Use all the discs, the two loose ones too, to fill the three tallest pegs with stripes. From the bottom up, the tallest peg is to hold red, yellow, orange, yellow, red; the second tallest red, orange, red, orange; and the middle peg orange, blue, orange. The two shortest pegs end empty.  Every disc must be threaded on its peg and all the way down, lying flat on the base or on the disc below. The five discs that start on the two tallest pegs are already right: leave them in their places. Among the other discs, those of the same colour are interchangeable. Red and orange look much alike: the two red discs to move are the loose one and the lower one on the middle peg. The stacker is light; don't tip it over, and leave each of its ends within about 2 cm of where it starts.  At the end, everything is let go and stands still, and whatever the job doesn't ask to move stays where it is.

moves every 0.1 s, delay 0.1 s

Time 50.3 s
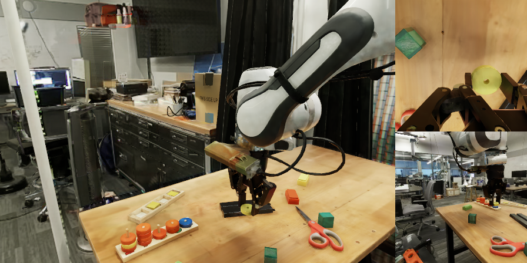C514 R527589402496600504441494580036e593466317

R457501493499502504490
R448502493500502505490
R454504496500502505490
R452506496500502506490
R450507497500503506490
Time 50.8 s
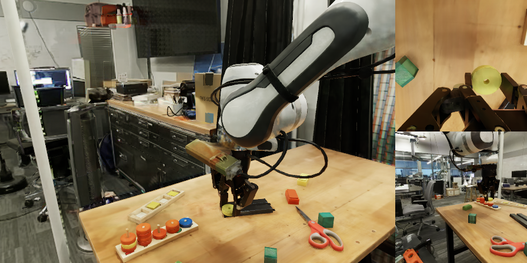C514 R515588398493600506440491579036e591467318

R444506497500503506490
R452506498500503505490
R450506498500502505490
R449507499501502505490
R444507498501502506490
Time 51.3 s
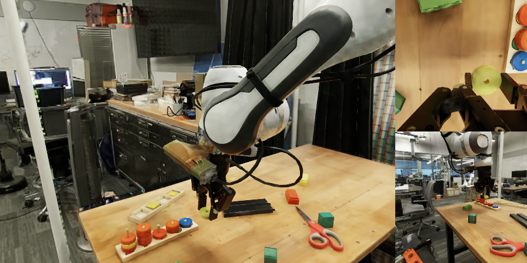C514 R500587395487599508441486580036e587468321

R452507499500502505490
R451508498500502505490
R448507499501502505490
R443507497501503505490
R451507498500502505490
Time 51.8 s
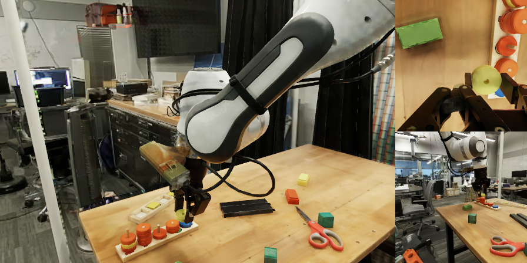C514 R485587392482598512442480579036e583469326

R449508497499502504490
R449507498499502503490
R447507498499503503490
R454508498498503502490
R459509499498502501490
